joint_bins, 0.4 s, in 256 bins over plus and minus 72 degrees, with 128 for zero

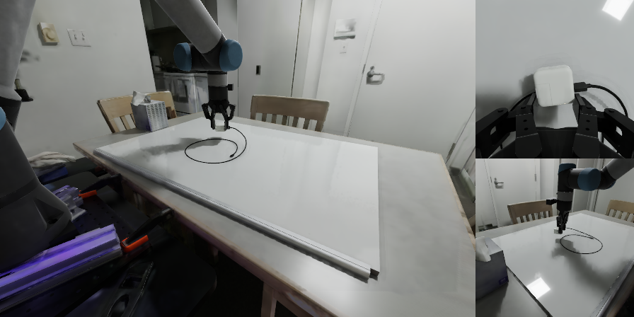R joints -184 -60 101 -131 -90 -31, 615 86 67, 0 0 -100, 45 -89 0, 42. Camera 38 -443 296, 72 54 -44, 60 -80 -1

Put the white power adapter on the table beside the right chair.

109 125 133 126 128 139 7
